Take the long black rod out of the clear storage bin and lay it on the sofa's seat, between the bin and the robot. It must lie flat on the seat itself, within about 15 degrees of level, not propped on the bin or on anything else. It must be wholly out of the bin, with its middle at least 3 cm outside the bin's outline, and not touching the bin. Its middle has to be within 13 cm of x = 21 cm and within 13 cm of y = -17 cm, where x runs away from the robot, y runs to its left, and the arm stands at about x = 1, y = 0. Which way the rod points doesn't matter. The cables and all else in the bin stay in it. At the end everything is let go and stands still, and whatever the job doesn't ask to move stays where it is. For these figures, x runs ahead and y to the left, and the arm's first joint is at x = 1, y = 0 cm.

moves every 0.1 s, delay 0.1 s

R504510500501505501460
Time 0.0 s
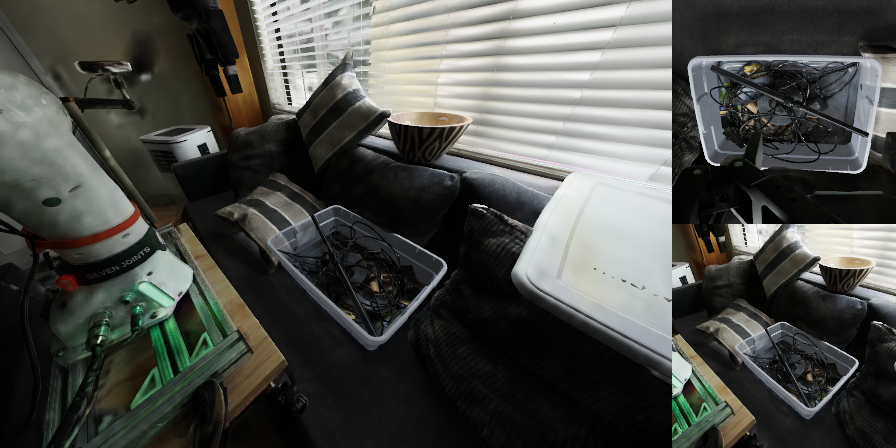C538 R451512367511599494433511574086e363443282

R508520500501509503460
R513533501503516504462
R517542503504520506478
R515539504504519506494
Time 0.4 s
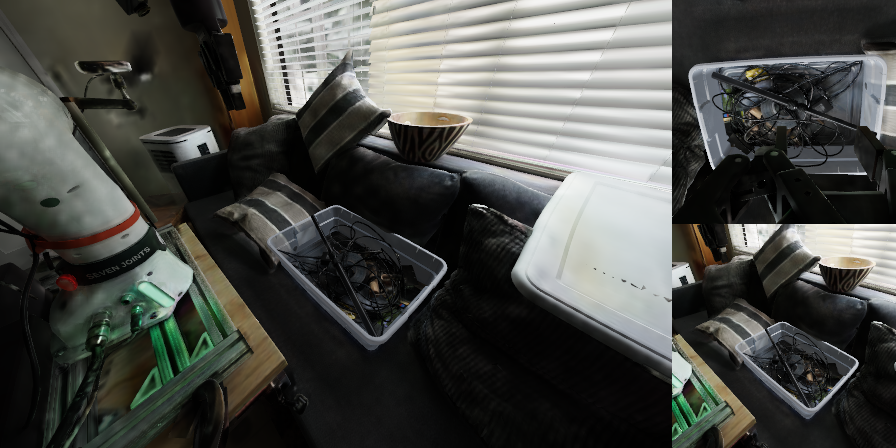C538 R454519366508599494441510580046e364441286

R516540504504520507500
R516540505505521507500
R514534505505519506500
R515537505505520506500
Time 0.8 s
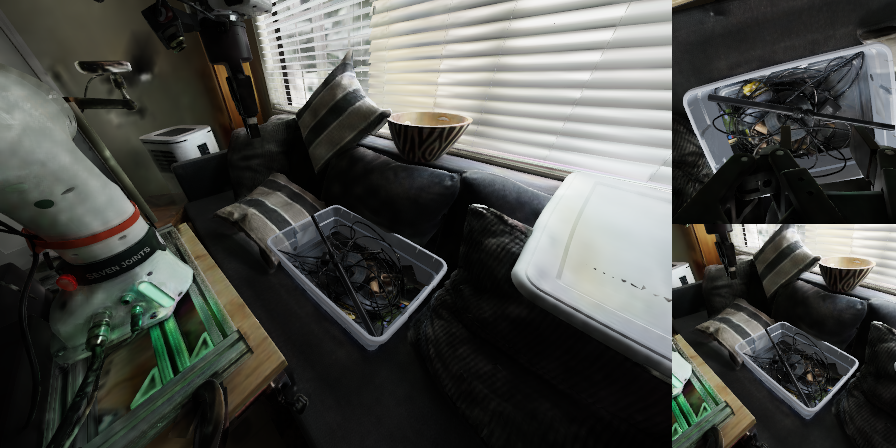C538 R459531366502600495457505590046e369435293

R516539505505521506500
R514535505504519505500
R515538504504520505500
R516540505504521505500
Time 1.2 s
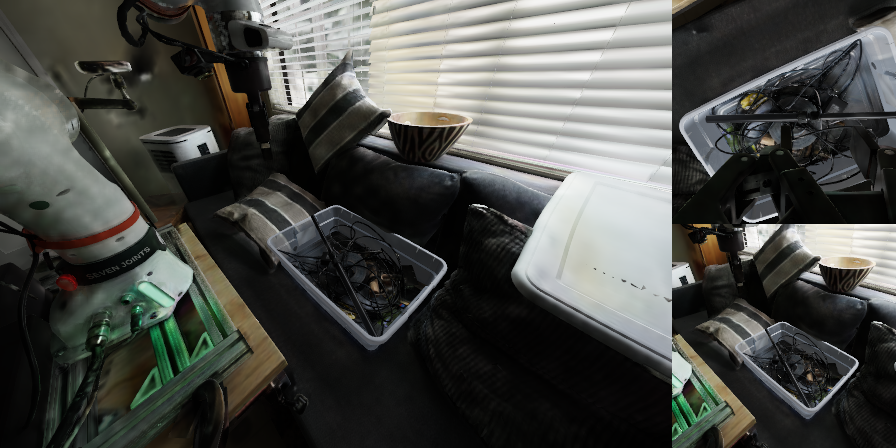C538 R463542367497600498473501596046e377430301

R515536505504519504500
R516539504503520505500
R517541504503522505500
R516537504503520504500
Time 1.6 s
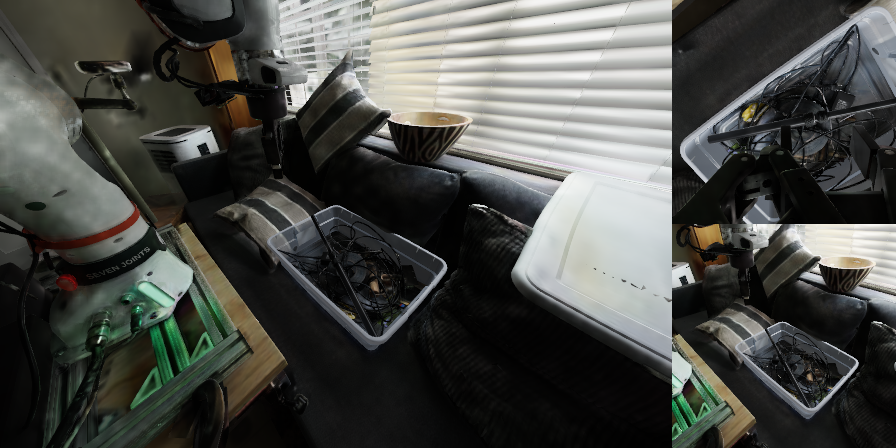C538 R467553367493600502492498600046e387426309

R517539504503521504500
R518541504503522504500
R517536505502520503500
R519538505502520503500
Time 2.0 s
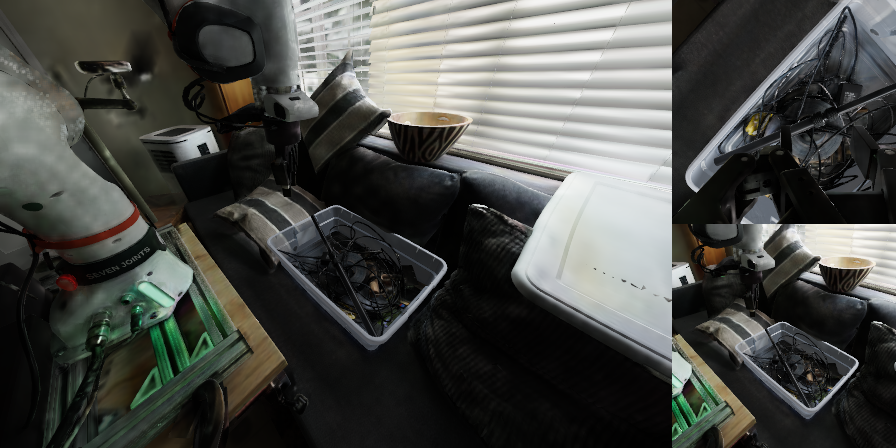C538 R471565367491599505511496599046e400424317

R521540506502522503500
R520536505502520503500
R522539504501521503500
R523542504501522503500
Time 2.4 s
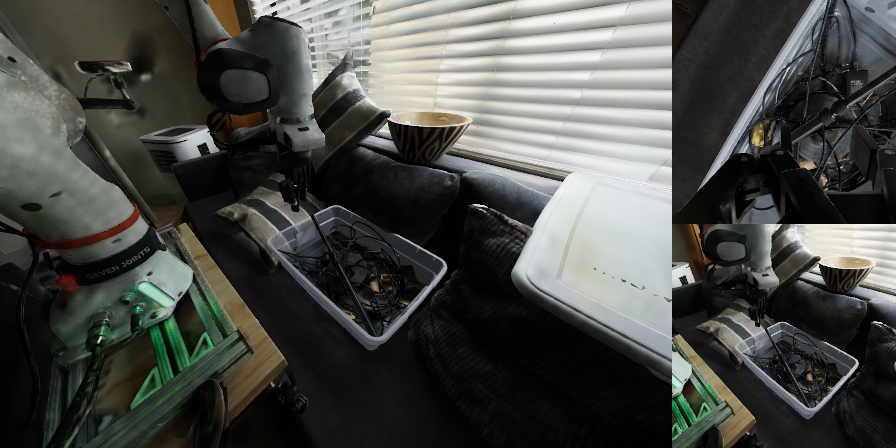C538 R475575368490599508527495596046e412425323

R522538505501520503500
R522541504501520503500
R523543504500522502500
R522539504500520501500
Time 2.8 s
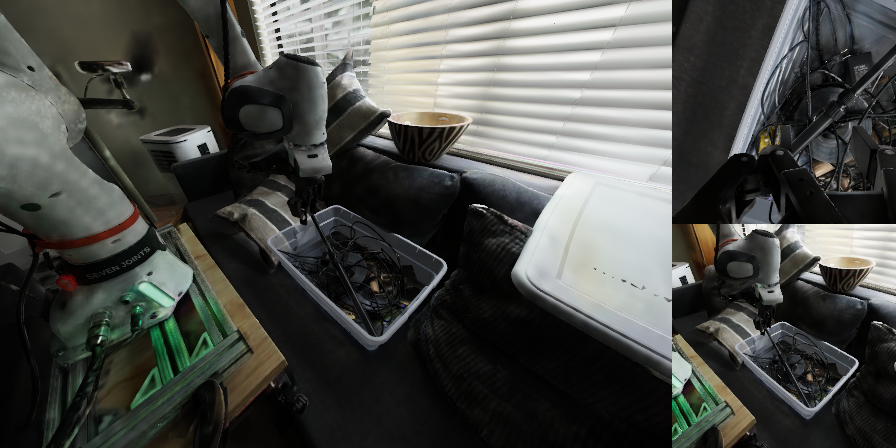C538 R480588368489599511548496588046e428430332

R522541504500521501500
R522543505500522502500
R520538505500520501500
R521541506500520501500
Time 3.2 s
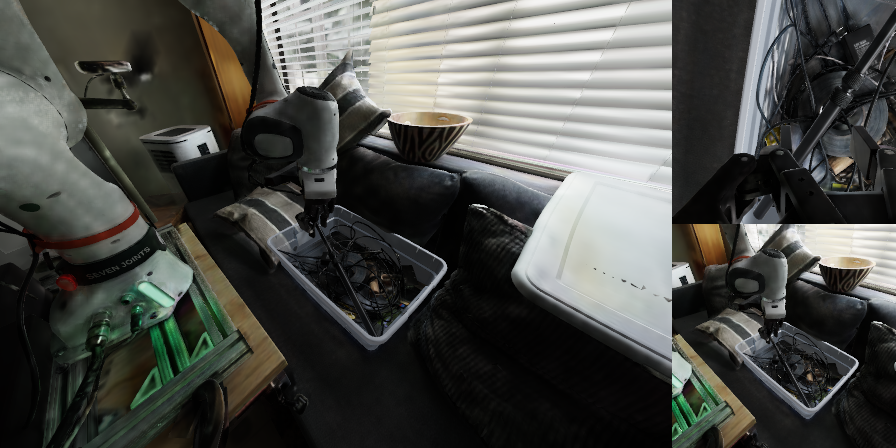C538 R485599368490599512564497577046e441437338

R521543506500522501500
R520539507500520501500
R520540506500520501500
R519538506500520501500
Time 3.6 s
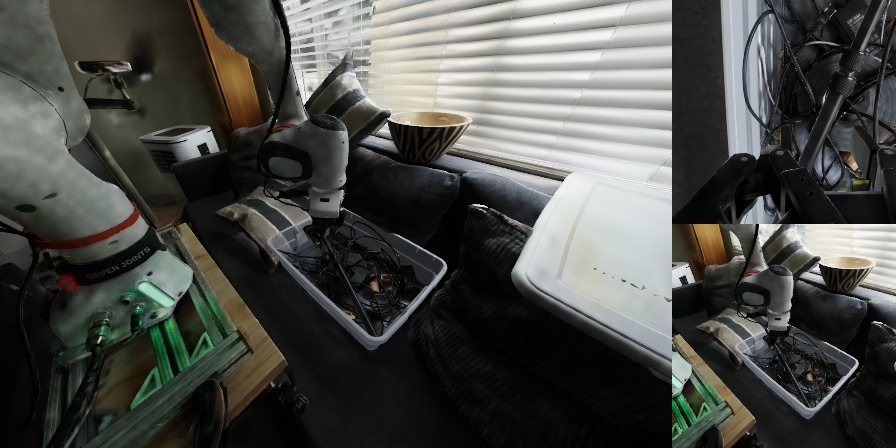C538 R490611368490599513577499564046e452446342

R518535506500519500500
R515528506500515500500
R513523506500513500500
R511518506500511500500
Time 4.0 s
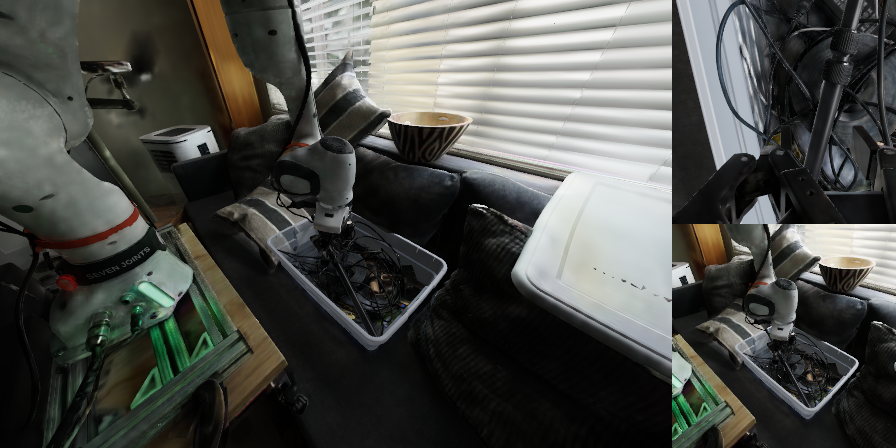C538 R494621368491599513585501552046e460454344

R510514505500510499500
R509512504500509499500
R508510504500509499500
R507508504501508499500
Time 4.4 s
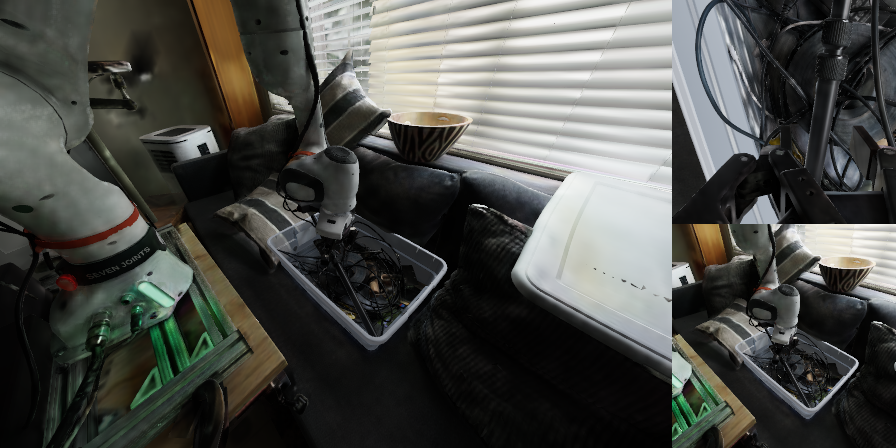C538 R496625369492599513589501546046e463459345

R507507504501507499500
R506508503501507499500
R506507503501506499500
R505505503500505499500
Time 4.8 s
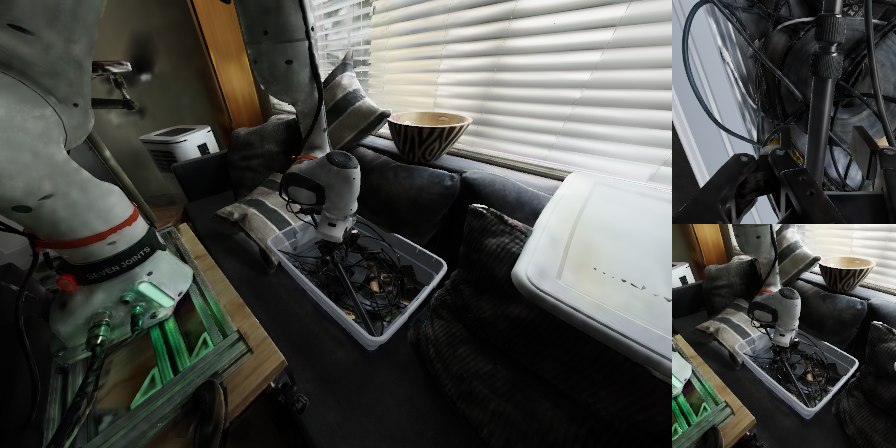C538 R497627369493599513591501542046e465461346

R504502503500504499500
R503500503500504499500
R502499503500503499500
R502499502500503499500
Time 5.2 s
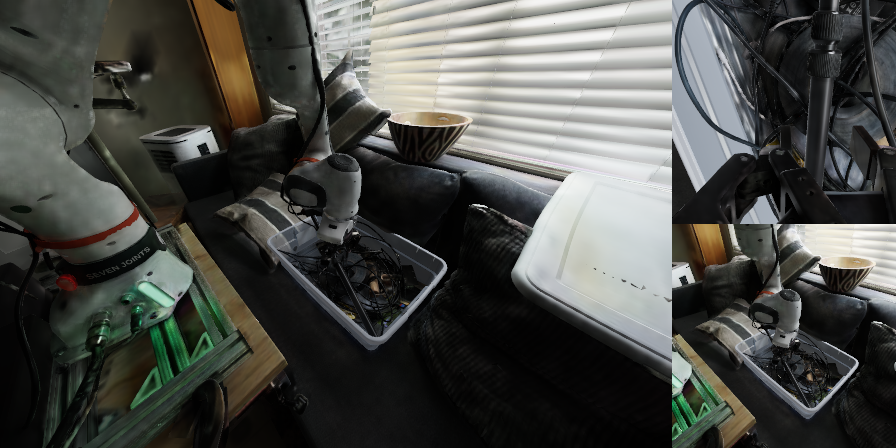C538 R497628369493599514591501541046e465462345

R501499503
R501499502
hold
hold
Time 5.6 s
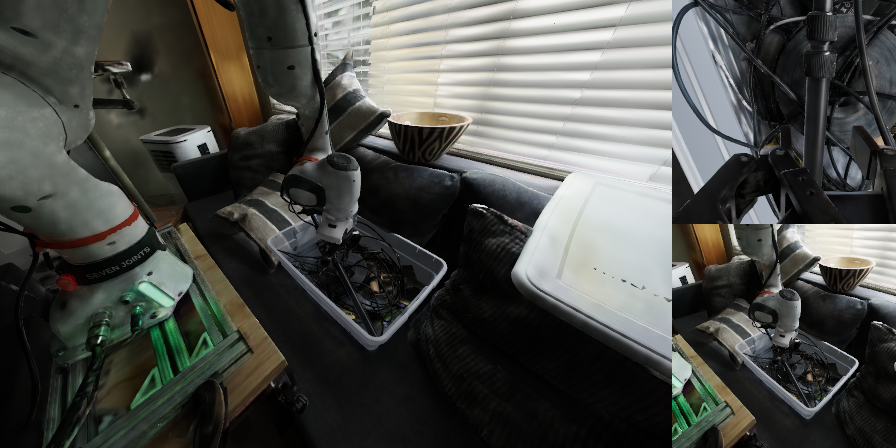C538 R498628370494599514592500539046e466463346

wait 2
R501514503
R503529507
R504535508
R504542508
R503543506
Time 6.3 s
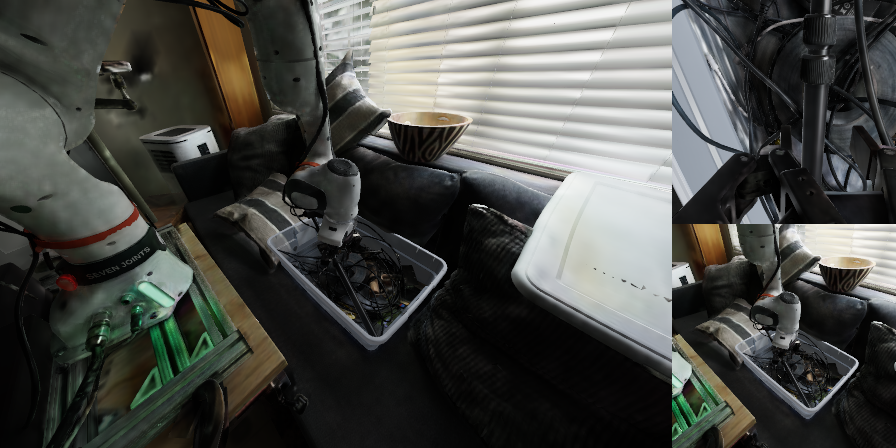C538 R498635372494599513592500539046e468468347

R503539505
R503532505501500500500
R504521503
R504516503
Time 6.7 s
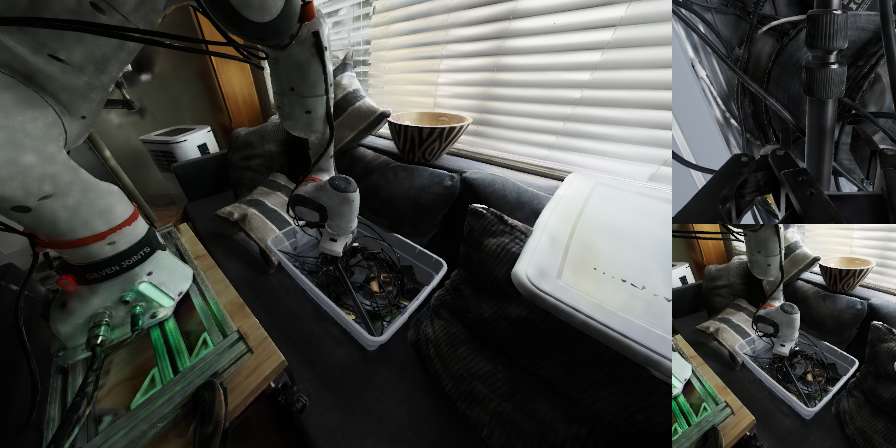C538 R498645373494599513593501538046e472478349

R504512502
R503511501
R502511501
R501511500
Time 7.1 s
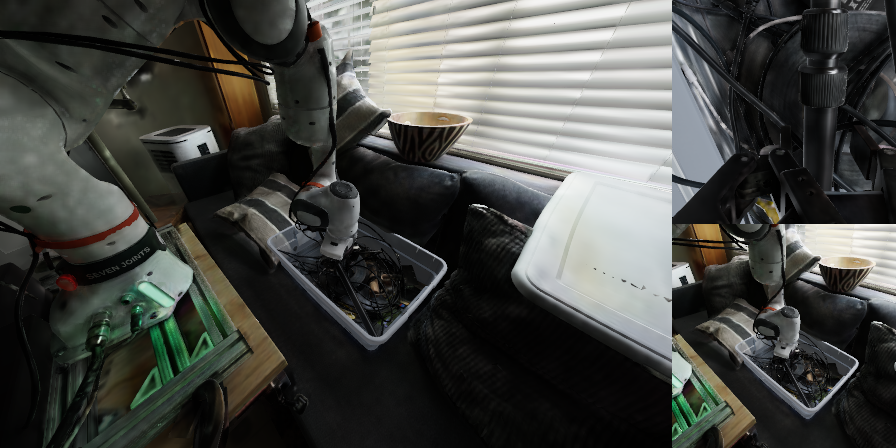C538 R498648374494599513593501537046e474482349

R501511500
R501509500
R502508499
R502507499
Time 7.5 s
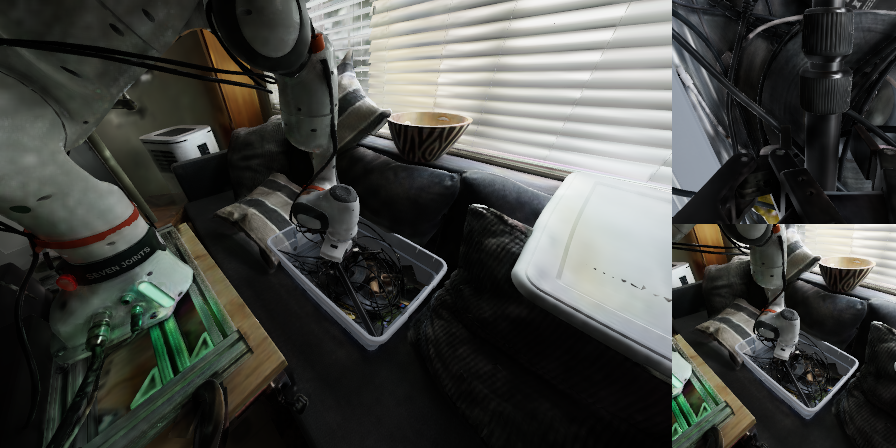C538 R498651374494599513593501537046e474484349

R502505499
R502503499
R501502499
R501501499
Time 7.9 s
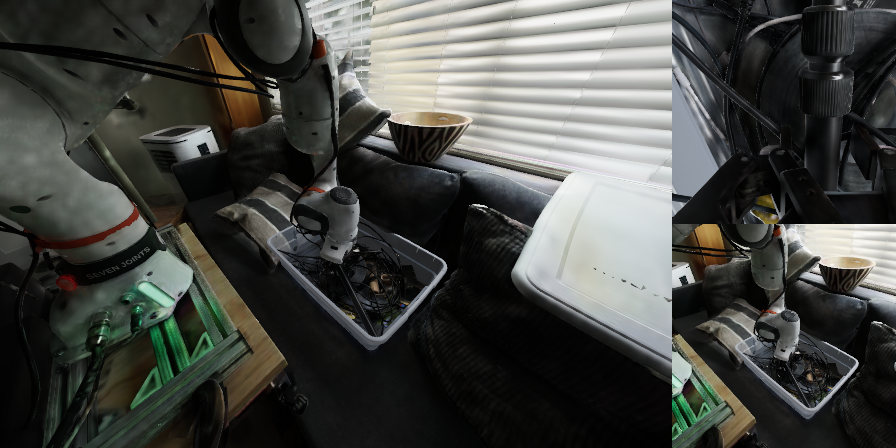C538 R498652375494599513593501536046e475485349

R501501498
R501501498
hold
hold
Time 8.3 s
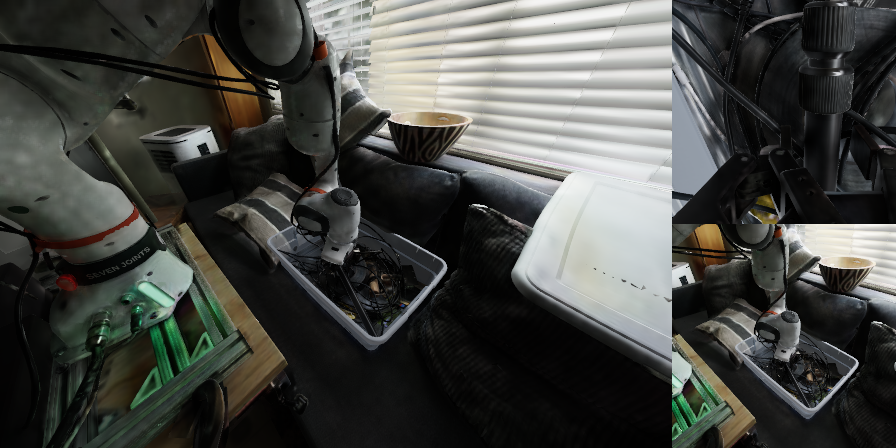C538 R499652374494599514593500538046e475485348

hold
hold
hold
hold
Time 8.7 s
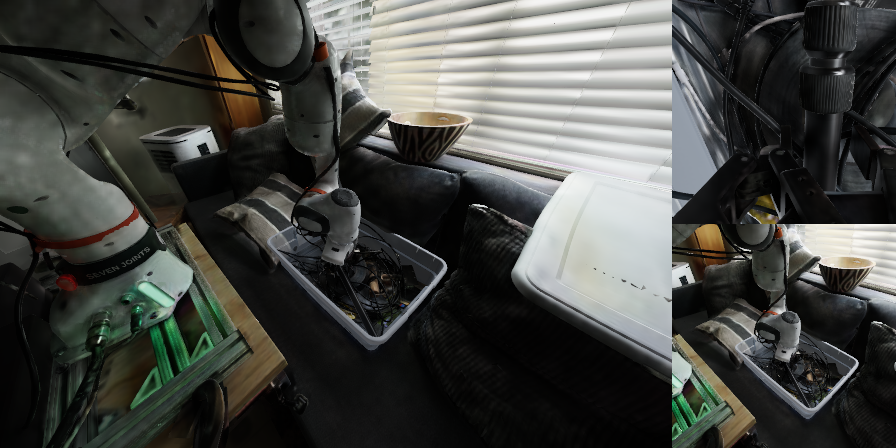C538 R498652374494599514592500539046e476486348

hold
hold
R500500500500501500460
R500500500500501500460
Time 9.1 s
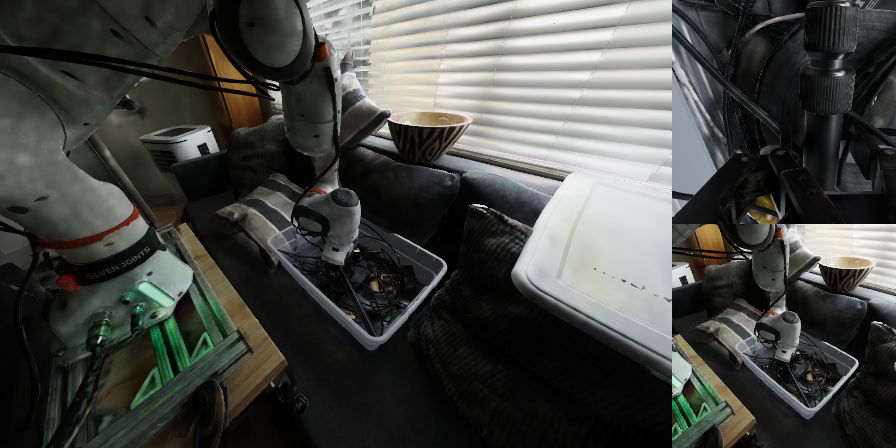C538 R498652374494599514592500539044e476486348

R500500500500501500460
R500500500500501500472
R500500500500501500475
R500499500500501500475
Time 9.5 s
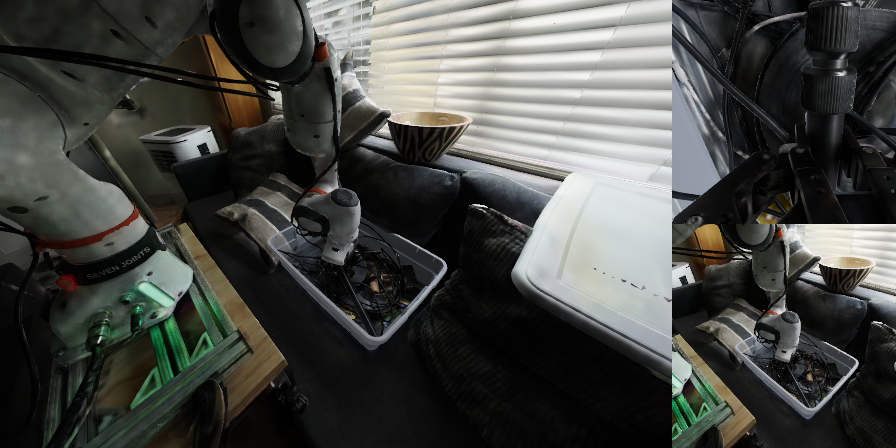C538 R498652374494599514592500539025e476486348

R500499500500501500475
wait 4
R499494500
R499489500
R499477500
R499464500
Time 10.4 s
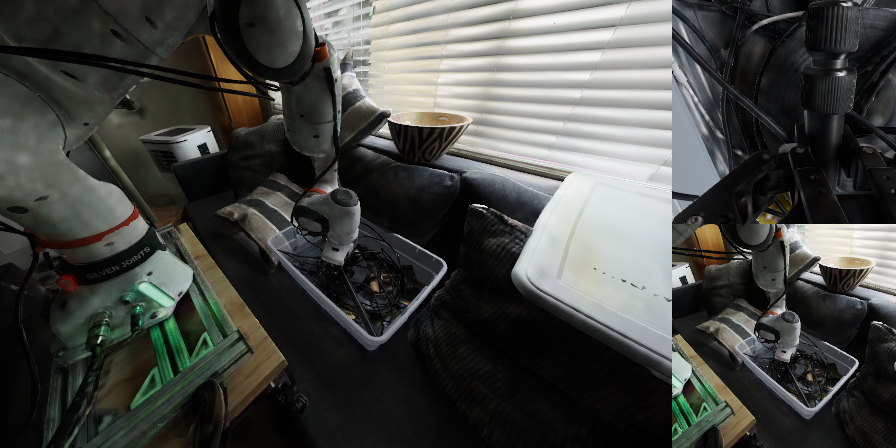C538 R499652374494599514593500538025e475484348

R498444500499498502490
R497426499498496503490
R495413498497494503490
R493426498497495502490
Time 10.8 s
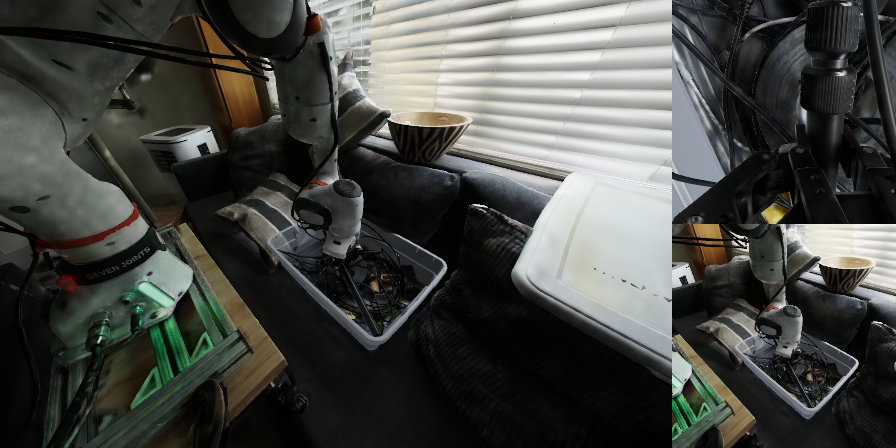C538 R501641374493599514592501539025e471475349

R489425498496495502490
R484430485495494504490
R483431472494493505490
R481443460495493505490
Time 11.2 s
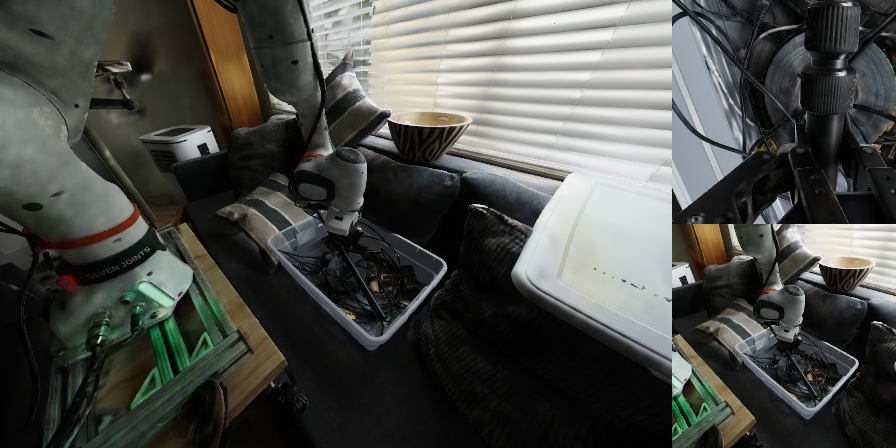C538 R500626373491599510590504543025e461461352

R480455455496493504490
R479468456497494504490
R478480455497493504490
R480487455498492504490
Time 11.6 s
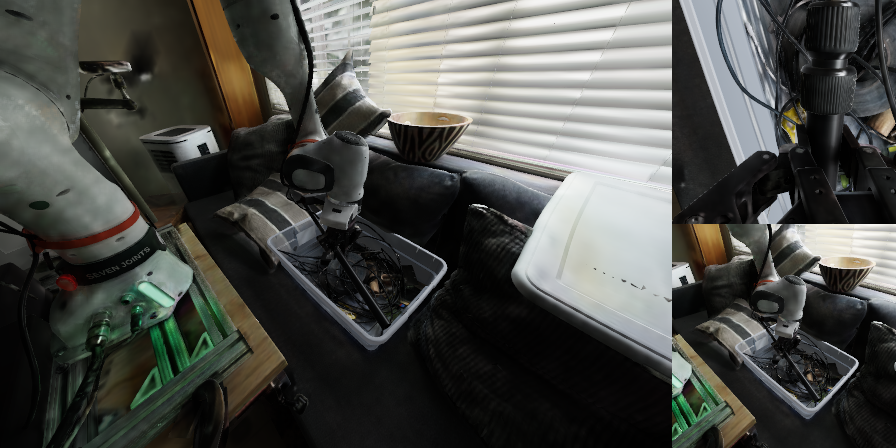C538 R496617359487599503588510546025e454452349

R482490458499492503490
R484490456499492503490
R487490455500492502490
R489490456500492502490
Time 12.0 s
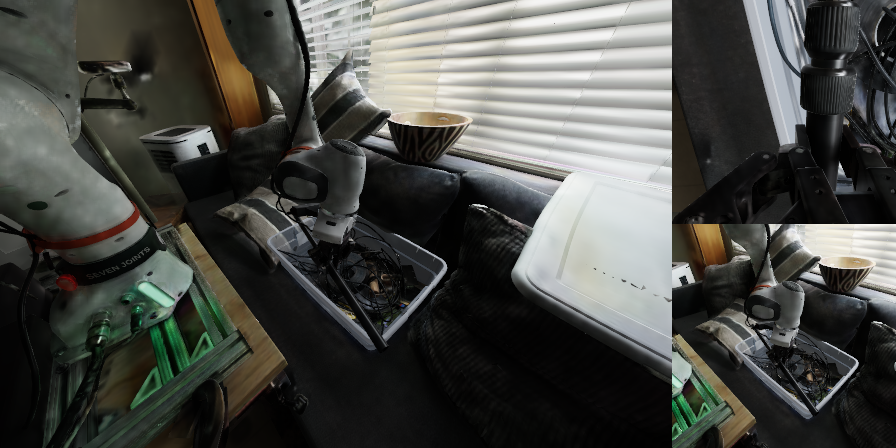C538 R490618346483598499586516549025e455451346

R488490455500492502490
R488491454499492502490
R488491456499492501490
R488493455499492501490
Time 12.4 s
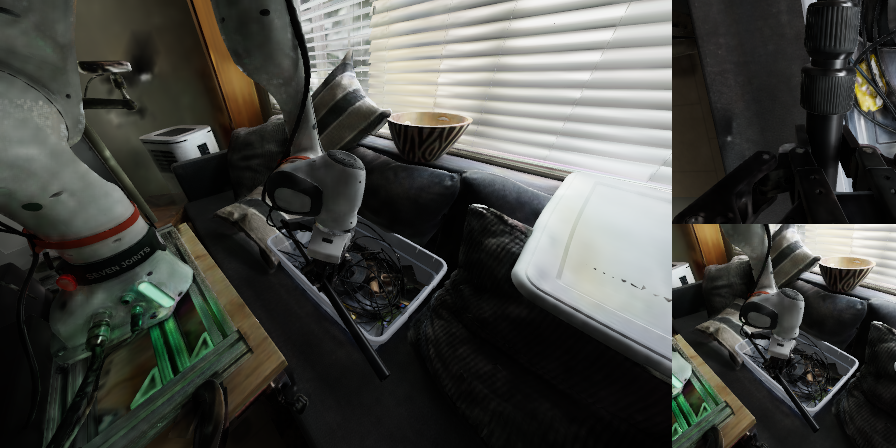C538 R487619332480598496583519553025e457451342

R488494455499492501490
R489495456499492502490
R492495468499493501490
R494495472499494501490
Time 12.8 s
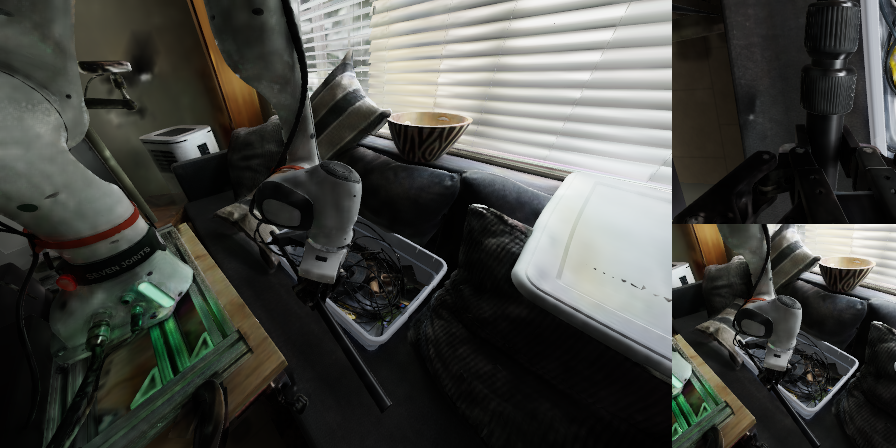C538 R483619320479597493580522555025e459451339

R495495476499494501490
R495495476500494501490
R495495477500494501490
R497495481500495500490
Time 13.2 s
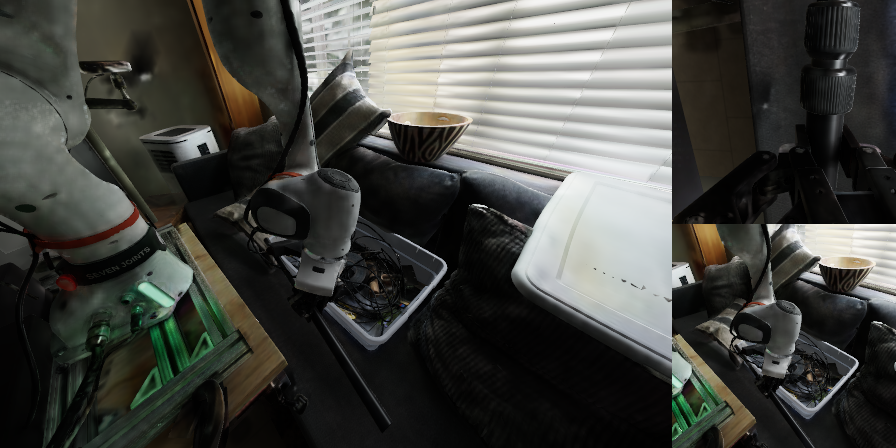C538 R481620315478597491579524557025e460452338

R498494483500495500490
R498494486500495500490
R498493486500495500490
R497493485500495500490
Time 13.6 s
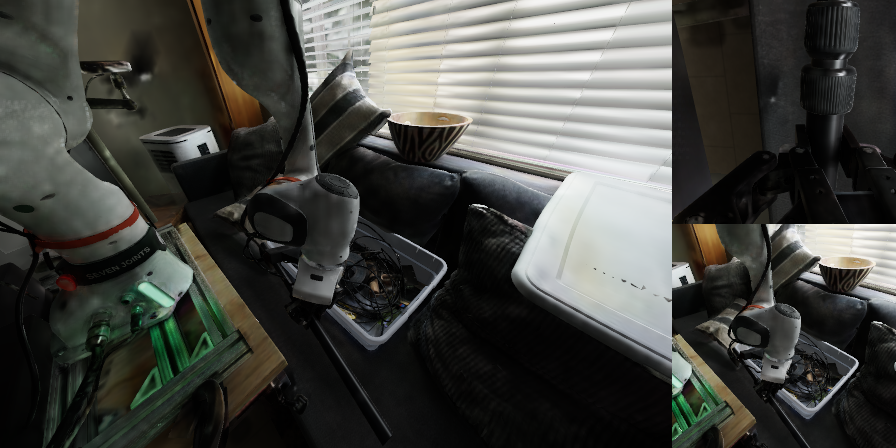C538 R480621312477597490578524557025e461453337

R498493486500495500490
R498493486501495500490
R498493487501495500490
R499493489501496500490
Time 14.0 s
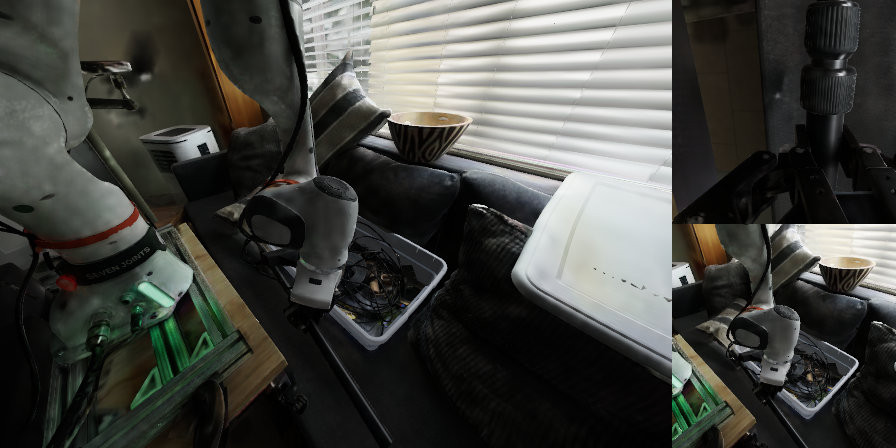C538 R480621309477597489577525558025e462453336

R499493491501496500490
R500493493501496500490
R500493494501496500490
R500493494501496500490
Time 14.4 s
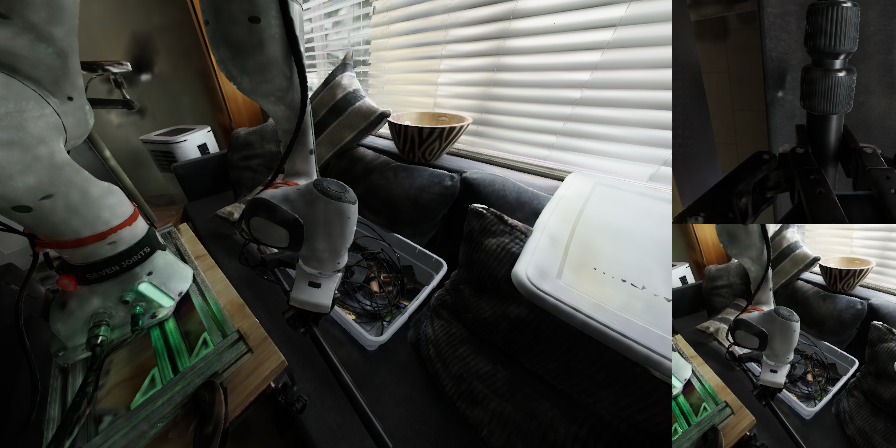C538 R480621309477597489577525558025e462453336

R500493494501496500490
R500493495500497500490
R500493497
R500494500
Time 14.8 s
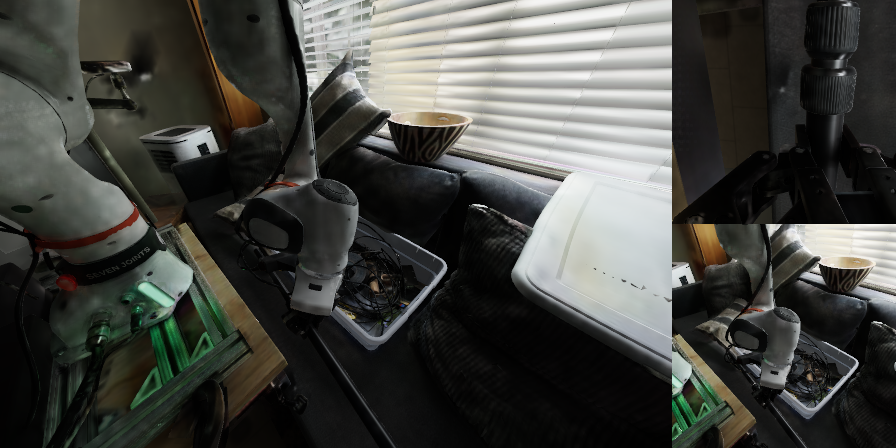C538 R480621306477597489576525560025e462453335

R499494503
R499495505
R499495505
R499497504
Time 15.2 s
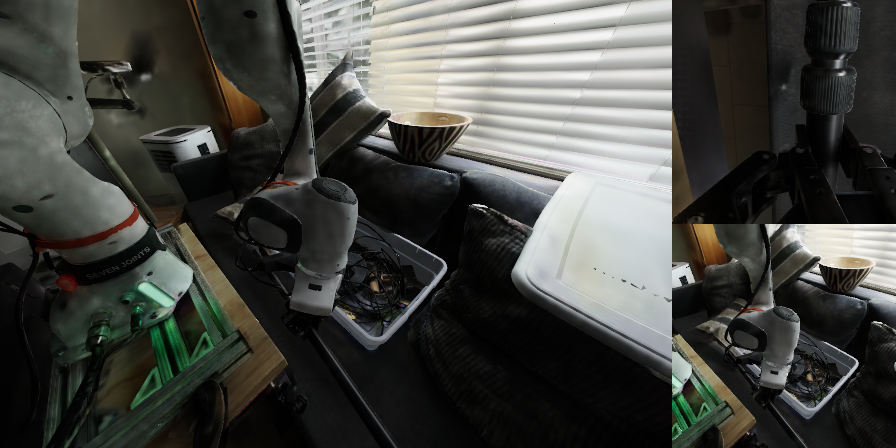C538 R480620307478597488575525561025e461452336

R499498502
hold
hold
hold
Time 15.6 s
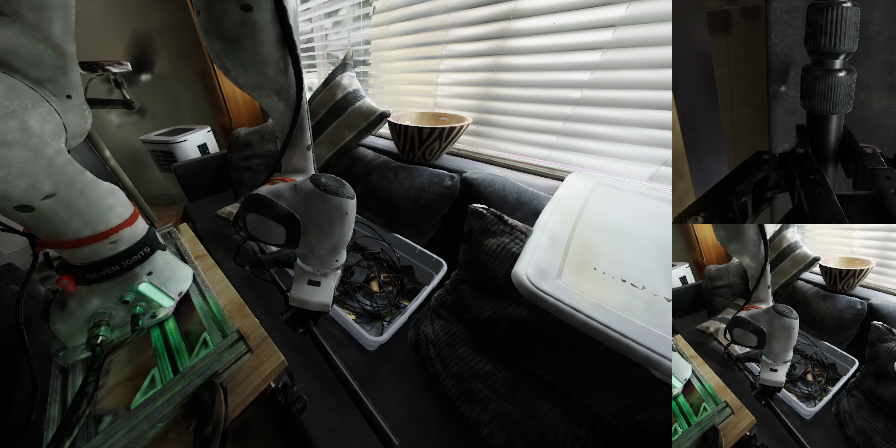C538 R479619307478597488575525562025e460451336

hold
R501502500
R502502500
R501513500
R500524499
R499539498
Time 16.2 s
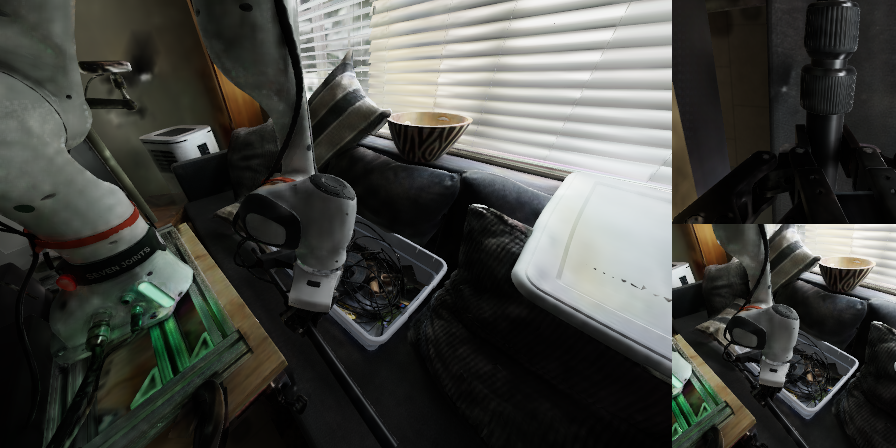C538 R479619307477597489575525561025e462453335

R500553496
R501556494
R500561493
R500563494
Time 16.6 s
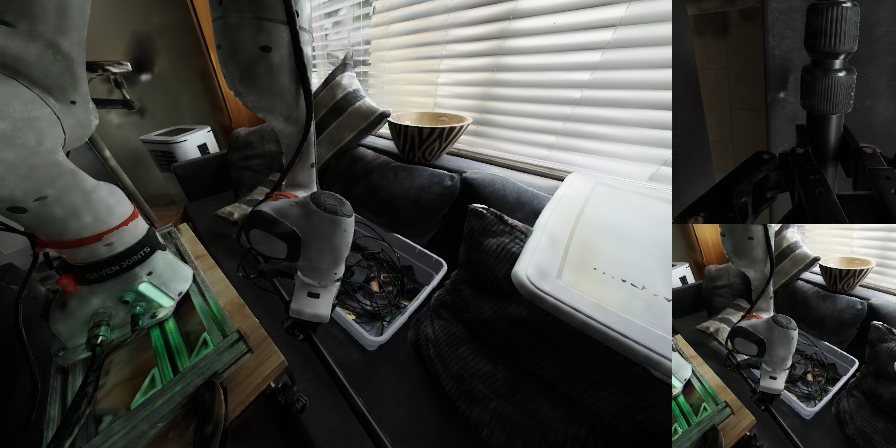C538 R478629306477597488575525561025e468461333

R500558497
R499559498
R498560498
R497555499
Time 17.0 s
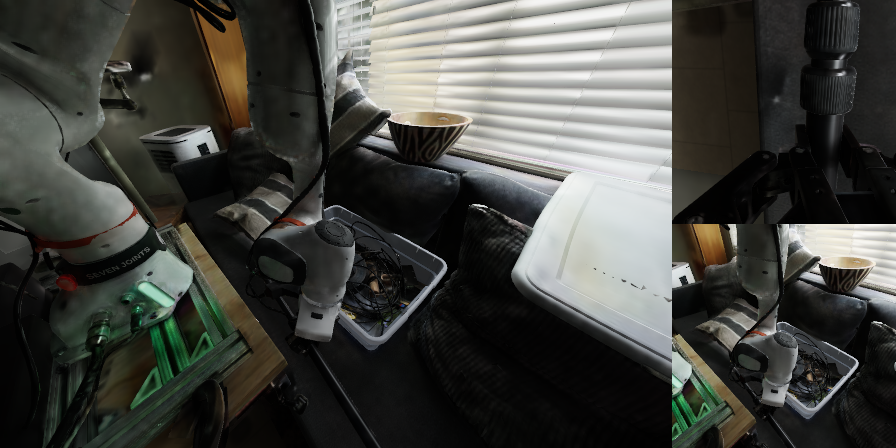C538 R478643305477597488576526560025e476473331

R496553499
R495549499
R495543500
R494538501
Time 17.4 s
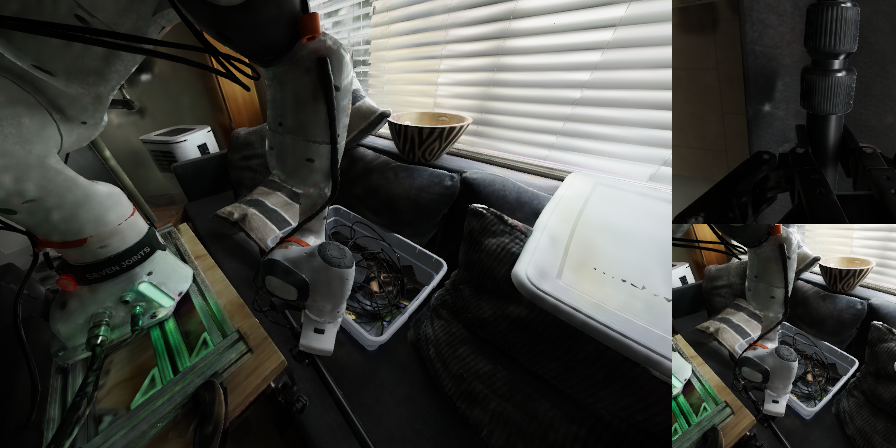C538 R478654304477596487576526560025e480484329

R494533502
R494529502
R494525503
R493523503
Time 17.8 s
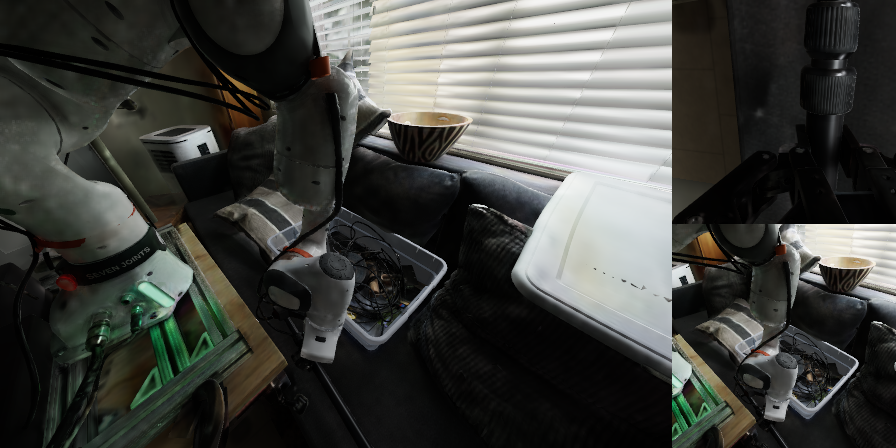C538 R478659303477596487576526560025e482490329

R492522503
R492521503
R492520503503499500490
R491520503503499500490
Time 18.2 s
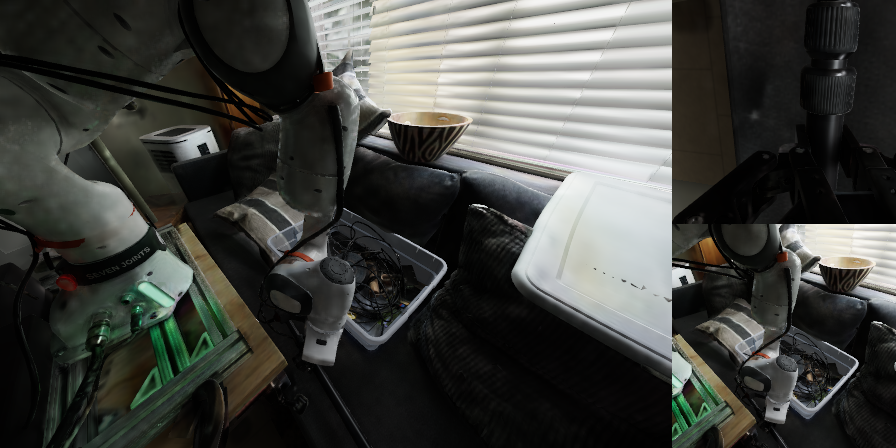C538 R478662303477596487576526559025e483493328

R491518503503498500490
R491517503
R491516504
R492514504
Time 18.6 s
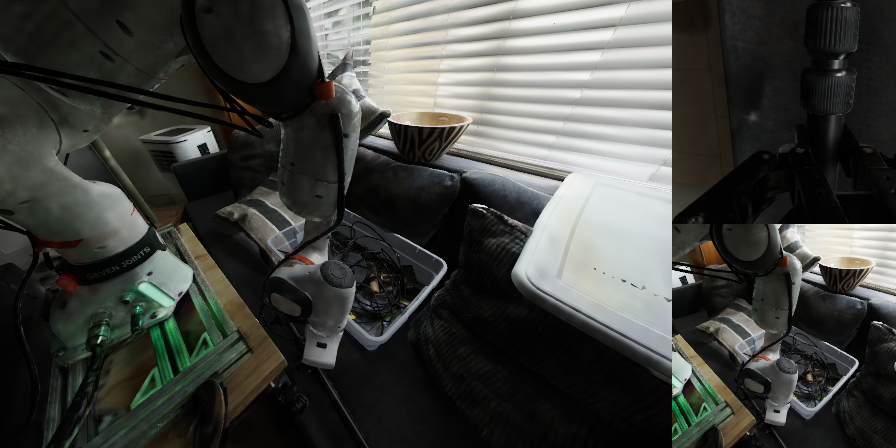C538 R478663303477597488576526560025e483494327

R492514505
R491513505
R491513504
R491512503
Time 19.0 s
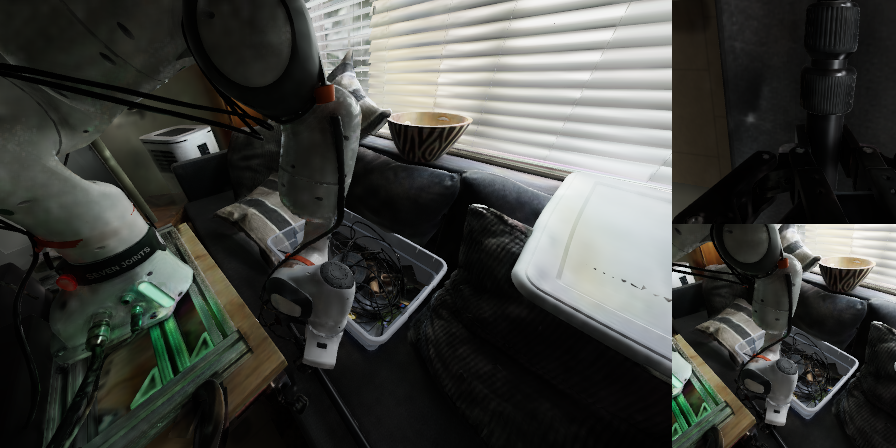C538 R477664304477597488575525561025e483496327

R494509501
R498505500
hold
R502498501
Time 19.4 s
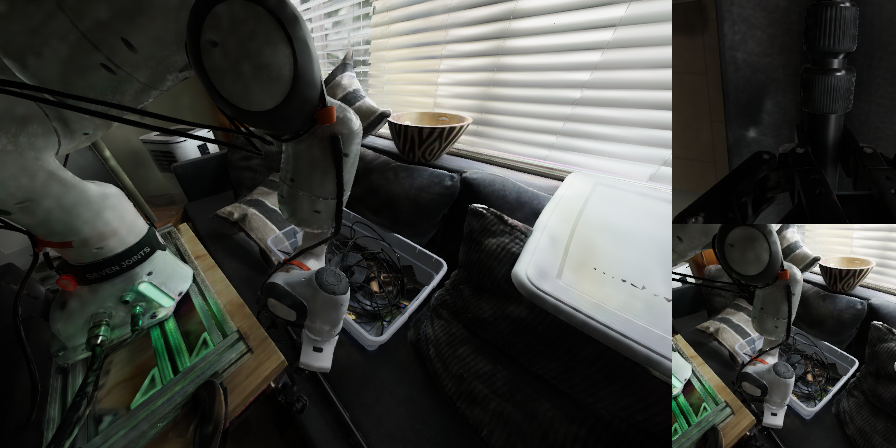C538 R476667303477597489575524562025e484498325

R501497502
R500497501
R499496501
R499496500
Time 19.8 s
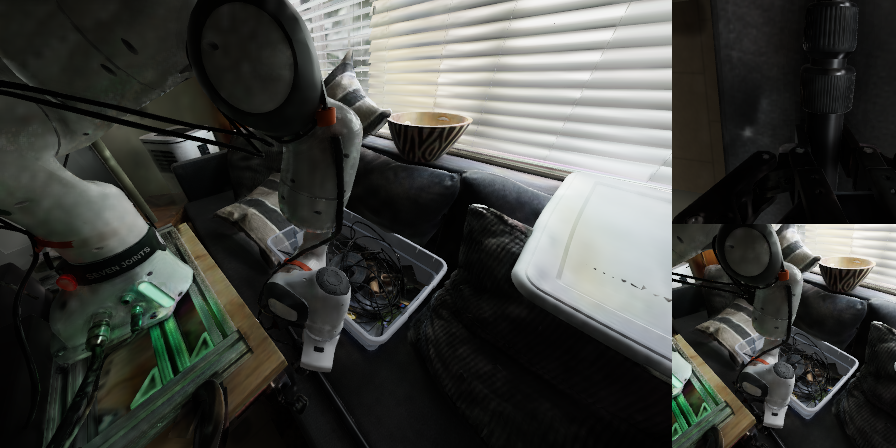C538 R476667304478597489575524562025e484499325

R499496500
R499496501
R499497501
R499497501
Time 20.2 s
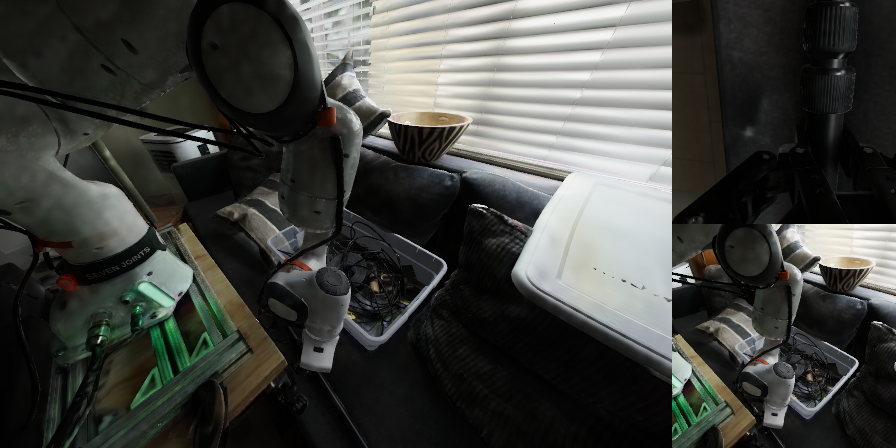C538 R476667304478597489575524561025e484499325

R499496501499500500522
R499496501499500500522
R498496501499500500522
R498497500500500501514
